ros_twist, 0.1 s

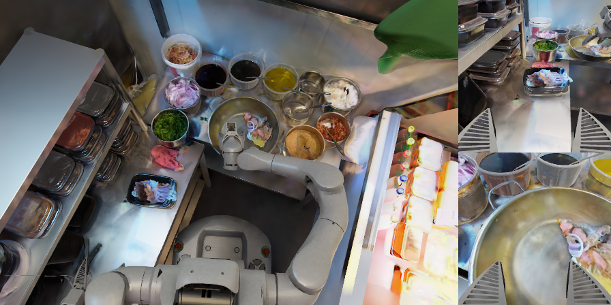R 616 -24 114, 60 4 -80, 7 -100 1, 92. L 39 386 278, 82 -7 -57, -9 -100 0, 119. Camera 53 -45 1407, 34 2 -94, 5 -100 0

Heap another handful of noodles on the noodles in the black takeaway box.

right_twist: {linear: {x: 0.070, y: -0.109, z: -0.051}, angular: {x: -0.05, y: 0.06, z: -0.52}}
right_gripper: {position: 0.094}
left_twist: {linear: {x: 0.000, y: 0.000, z: 0.000}, angular: {x: 0.00, y: 0.00, z: 0.00}}
left_gripper: {position: 0.119}
